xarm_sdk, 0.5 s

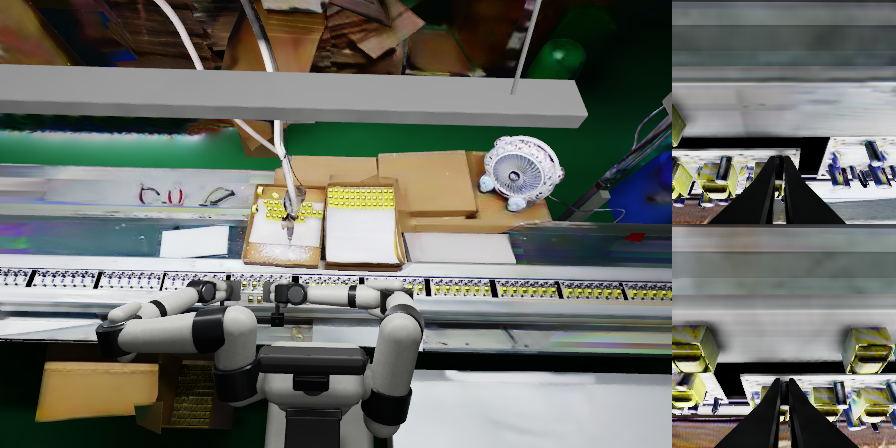R 329 143 -8, 35 1 -94, -1 100 0, 5. L 329 318 -7, 35 1 -94, 0 100 1, 5. Camera -111 -29 1288, 48 -1 -88, 2 -100 2
right.set_servo_cartesian([328.9, 142.7, -7.8, 179.7, 20.4, -179.5])
right.set_gripper_position(51)
left.set_servo_cartesian([328.7, 317.8, -6.7, 179.6, 20.3, -179.9])
left.set_gripper_position(50)

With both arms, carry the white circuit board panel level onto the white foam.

right.set_servo_cartesian([339.3, 91.5, 43.5, 179.6, 20.4, -179.7])
right.set_gripper_position(0)
left.set_servo_cartesian([338.9, 266.4, 44.4, 179.3, 20.3, -180.0])
left.set_gripper_position(0)
